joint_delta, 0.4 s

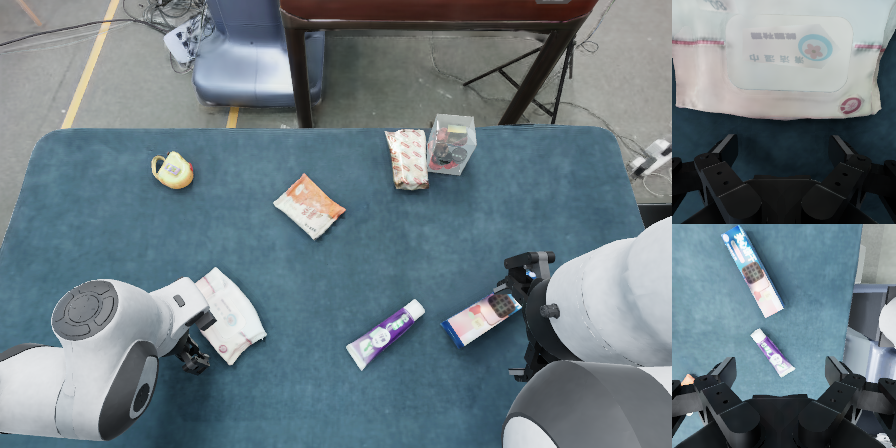R joints 0 -41 -1 -152 0 113 44, 338 -249 314, 3 2 -100, -100 0 -3, 85. L joints 7 8 -8 -160 6 168 0, 371 236 20, 0 0 -100, -78 -63 0, 85. Camera 288 -40 770, 39 -1 -92, -3 -100 0

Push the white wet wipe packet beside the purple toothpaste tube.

L478536507530520506482500
